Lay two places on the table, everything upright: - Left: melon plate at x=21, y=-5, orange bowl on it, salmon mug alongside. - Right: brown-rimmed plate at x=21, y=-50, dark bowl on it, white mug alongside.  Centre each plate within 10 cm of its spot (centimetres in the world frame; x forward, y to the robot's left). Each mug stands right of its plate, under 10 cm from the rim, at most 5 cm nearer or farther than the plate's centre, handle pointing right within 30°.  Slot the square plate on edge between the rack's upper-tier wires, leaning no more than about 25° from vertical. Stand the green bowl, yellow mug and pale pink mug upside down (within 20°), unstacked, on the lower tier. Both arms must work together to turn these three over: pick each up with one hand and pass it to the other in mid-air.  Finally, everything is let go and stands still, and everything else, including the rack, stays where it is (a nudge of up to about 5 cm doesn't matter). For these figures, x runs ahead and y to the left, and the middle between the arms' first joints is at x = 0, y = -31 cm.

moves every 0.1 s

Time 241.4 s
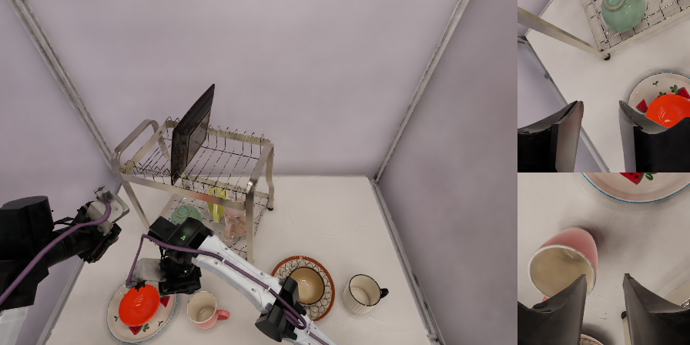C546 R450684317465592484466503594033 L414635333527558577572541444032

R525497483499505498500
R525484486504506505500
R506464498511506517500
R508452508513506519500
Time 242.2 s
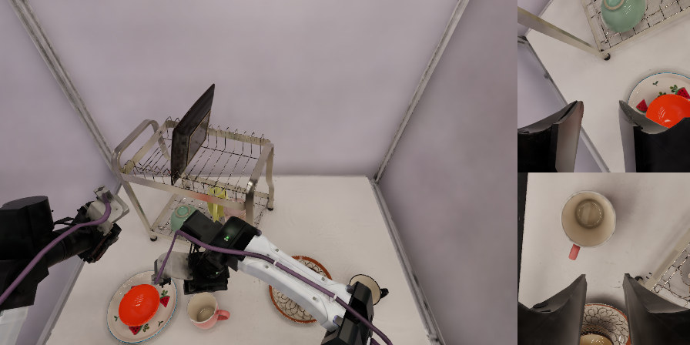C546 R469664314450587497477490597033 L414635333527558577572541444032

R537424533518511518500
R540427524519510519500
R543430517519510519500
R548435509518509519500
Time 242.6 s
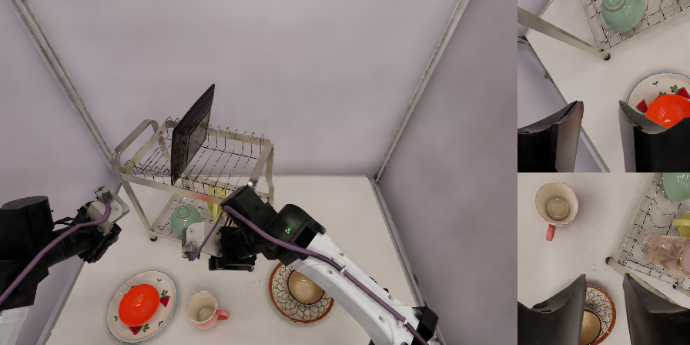C546 R482641320435574517492471595033 L414635333527558577572541444032

R550436505517508519500
R549443507516509517500
R546451509514508516500
R534466510510507511500
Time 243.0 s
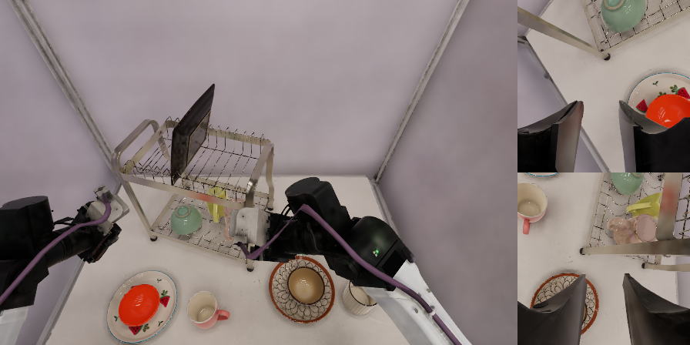C546 R500623321427558536510456589033 L414635333527558577572541444032

R524478511507505508500
R508489509504502504500
R500496508503499503500
R495498506502498502500
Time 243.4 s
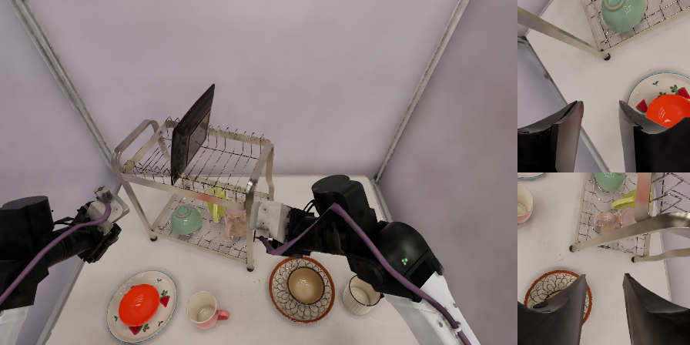C546 R506619322426553542516454587033 L414635333527558577572541444032

R495498506502498502500
R496496505502499502500
R496496506
R497496505
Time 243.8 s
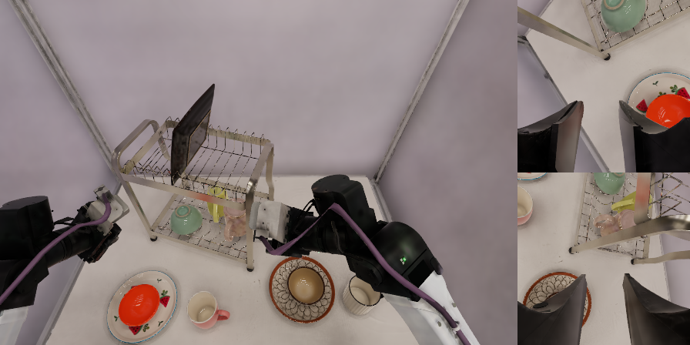C546 R505619323425553541515453587033 L414635333527558577572541444032

R497498504
R498500503
R498501502
R499502501
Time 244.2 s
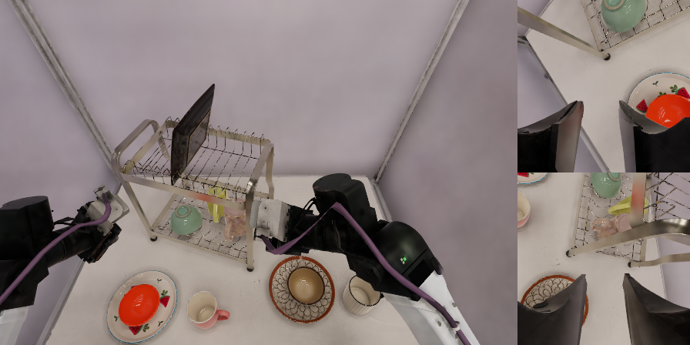C546 R505618323424551542515452586033 L414635333527558577572541444032

R499502501
R500502501
R500502501
hold
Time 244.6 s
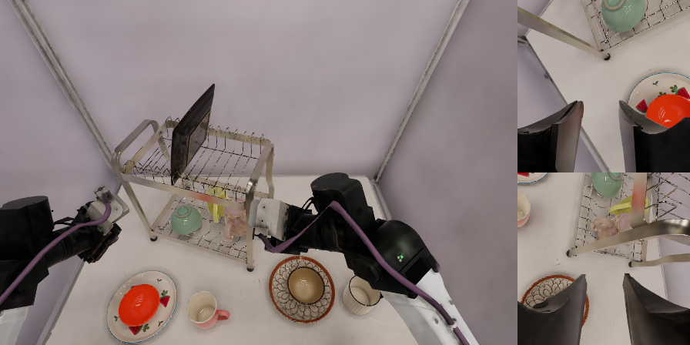C546 R504618324425551541515452587033 L414635333527558577572541444032

hold
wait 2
L499509498497493501500
L497517495494486502500
L513533491489487500500
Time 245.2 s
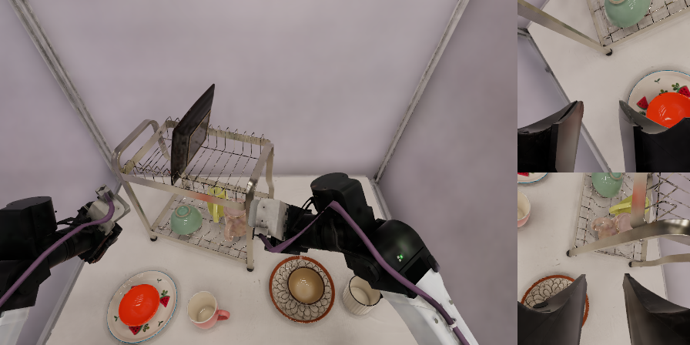C546 R504618324425551541515452587033 L413636333522560577574541447032

L529546486485489497500
L543557483482492494500
L550560482481493493500
L553561482481493492500
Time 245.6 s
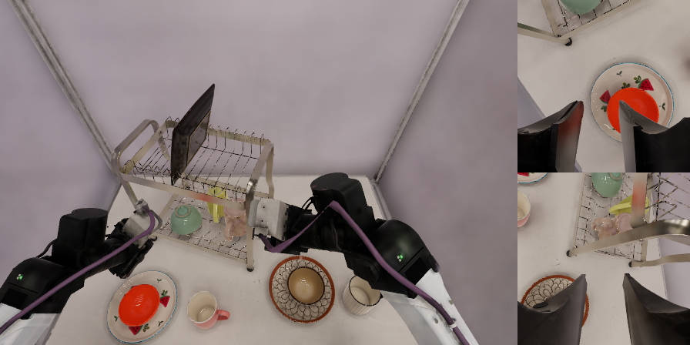C546 R504618324425551541515452587033 L428652327524572565575528441032

L556560484481493491500
L557561485480493492505
L557563484479494493505
L549561482480494496500
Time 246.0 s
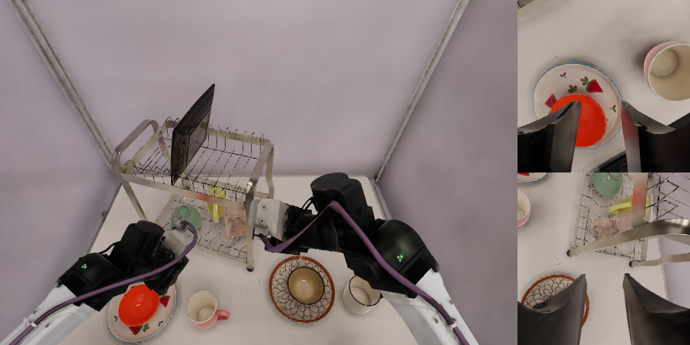C546 R504619324425551541515453587033 L445671321527584547576511436037

L541558480481494498500
L528545482485495500500
L520535485488496501500
L512521490493497500500
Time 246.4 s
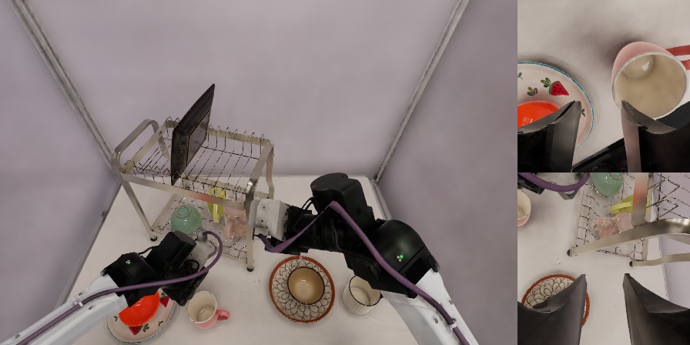C546 R504619324425552541515453587033 L452683317524590536578504438037

L508513493496498499500
L505509494
L504508494
L504508494
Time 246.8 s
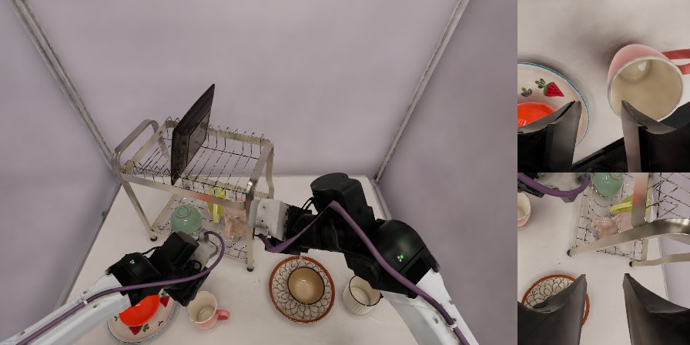C546 R504619324425552541515453587033 L453685317524591535580502440037

L503508493
L503507494
L502504497
L501501499
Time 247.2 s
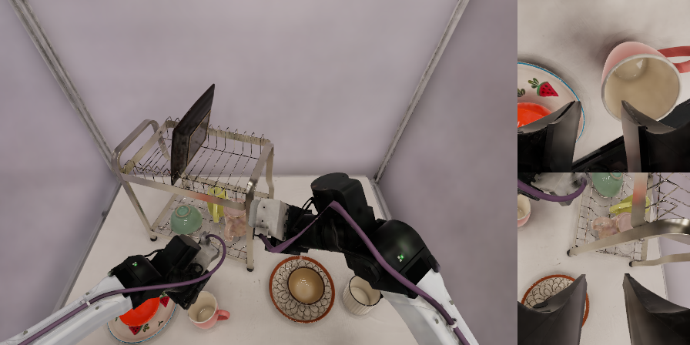C546 R504619324425551541515453587033 L454687315524591533580501439037

hold
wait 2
L501505500500503501500
L502509500500506501500
L503516500499509501500
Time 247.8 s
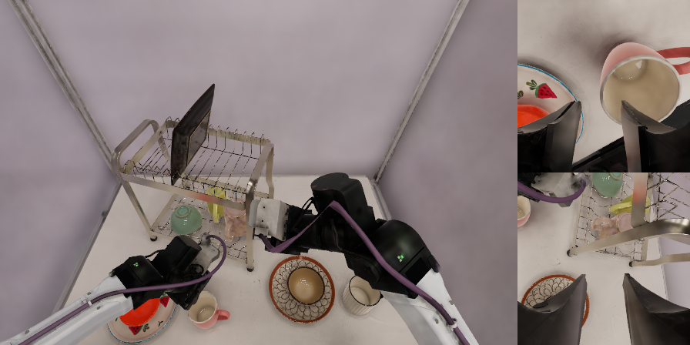C546 R504618324425551541515453587033 L454688315525591532579500439037

L504520501499511501500
L504515502500510500500
L504513503501508500500
L503510503502505499500
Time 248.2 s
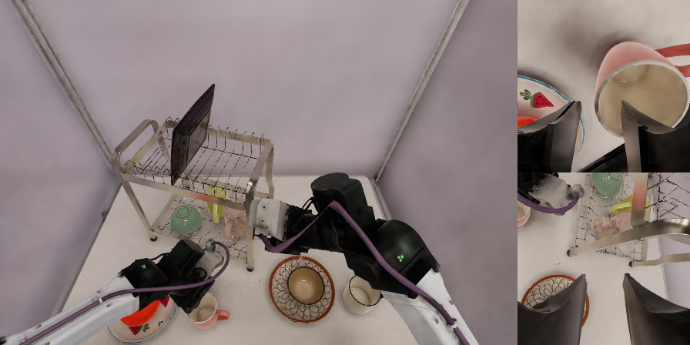C546 R504618324425551541515453587033 L455694314526592529574500433037

L502510503502504499500
L501509503501503500500
L501508503502503500500
L502508503502503500500
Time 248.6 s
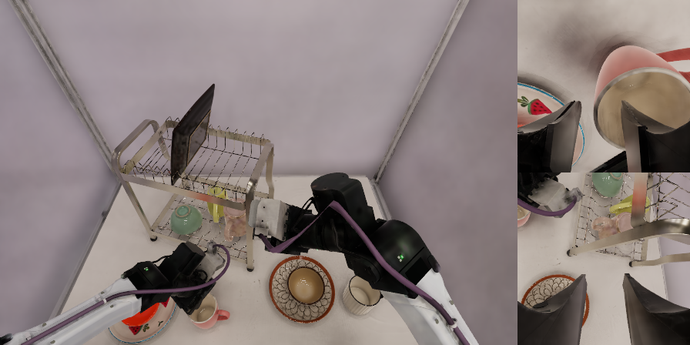C546 R504618324425551541515453587033 L455697314527592529574500432037

L501509502
L500508503
L500505503501502500485
L500502503501502500485
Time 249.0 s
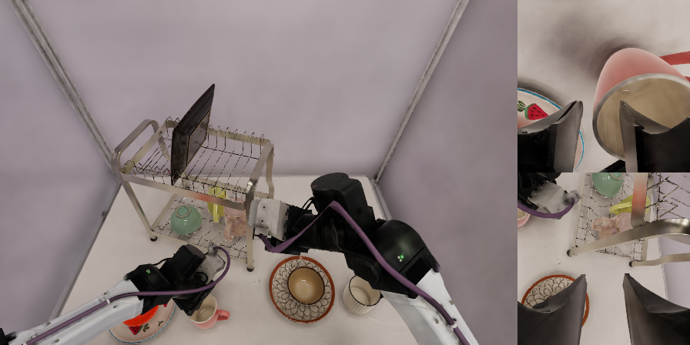C546 R504618324425551541515453587033 L455699314527592529573500432028

L500500502501502500489
L500500502
hold
hold
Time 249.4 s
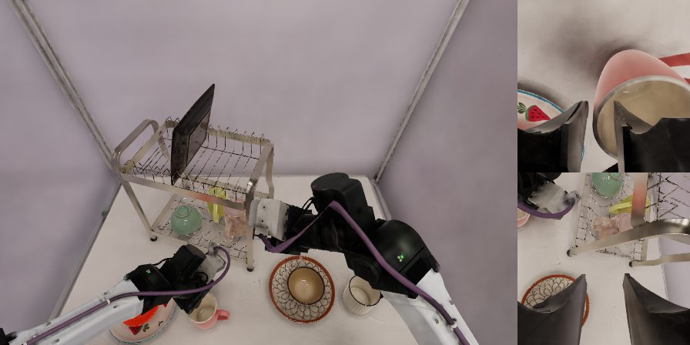C546 R504618324425551541515453587033 L456699315528591529573500432023

L500500501500502501490
L500500500500501501490
L500500500500500501492
hold
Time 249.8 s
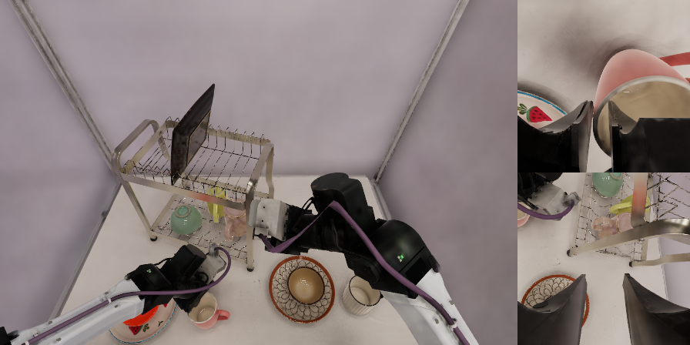C546 R504618324425551541515453587033 L456699315528592529572500431013

hold
hold
L499499501500499500487
L499499501500499500487
L499499501500500500493
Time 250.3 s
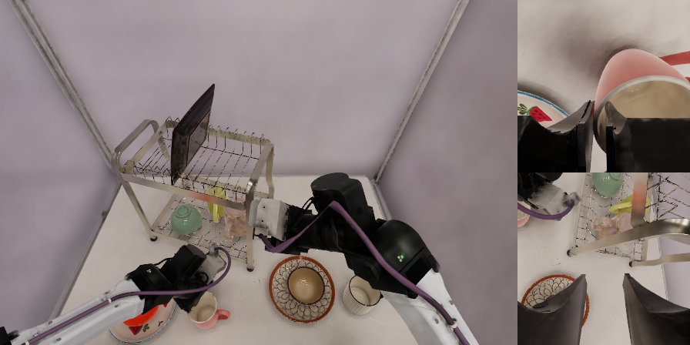C546 R504618324425551541515453587033 L456699315528592529572500431008

L500499500500500500493
L500499500500500500493
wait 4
L500492500
L500486500
L498481502500498500493
L498476506501497499493
L494477512503494498493
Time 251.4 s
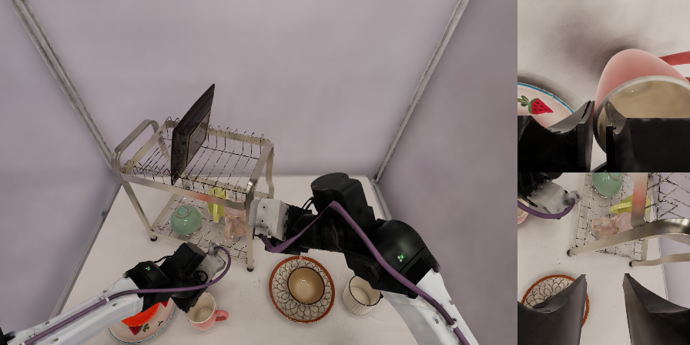C546 R504618324425551541515453587033 L455697314526593527572500431008

L488481516503490498493
L483486519503487498493
L481488521503486498493
L486490520504487497493
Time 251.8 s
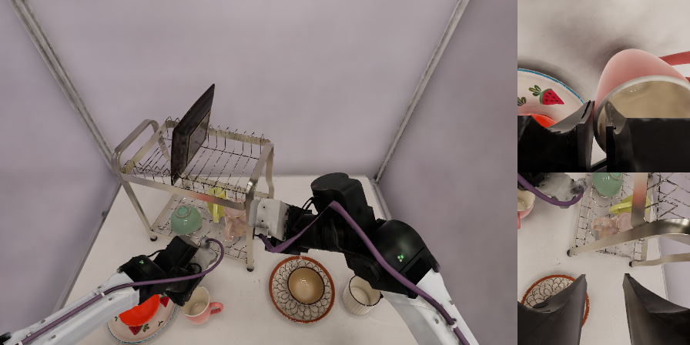C546 R504618324425551541515453587033 L449696317522593529579501438008

L490492518504489497493
L495495514505492496493
L499499512504494496493
L501502510504495496493
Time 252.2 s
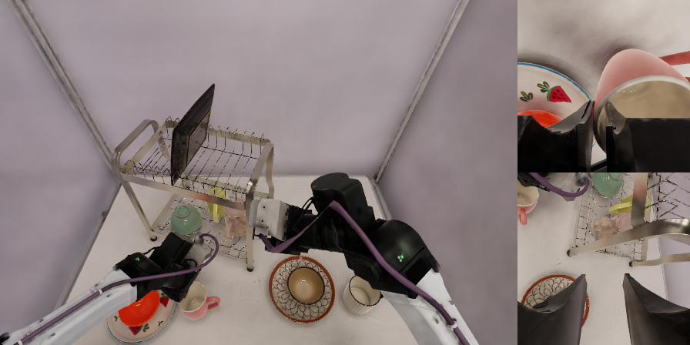C546 R504618324425551541515453587033 L447696320520593530582501442008

L501505509504496497493
L501506507504496497493
L501507507503496497493
L501507508503496497493
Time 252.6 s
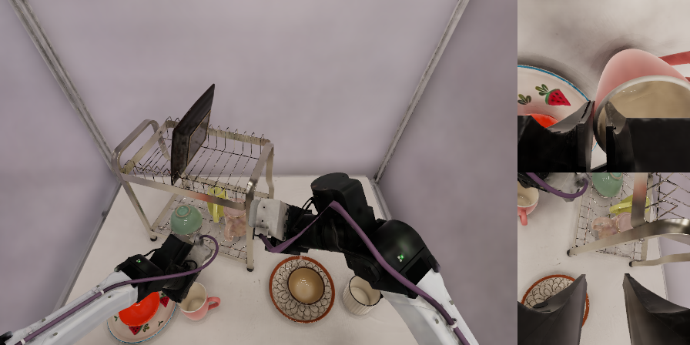C546 R504618324425551541515453587033 L447698320520593531582501443008

L502506508504496497493
L502507508503497497493
L501505507503497498493
L501503507503497498493
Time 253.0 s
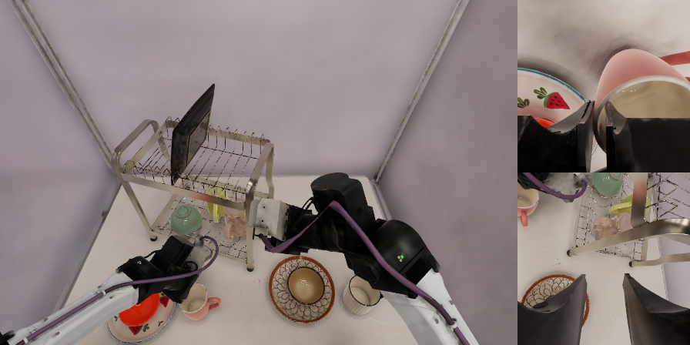C546 R504618324425551541515453587033 L447699320521593532582501443008

L501502507503497498493
L501502507503497498493
L501502506502497498493
L501502506502497498493
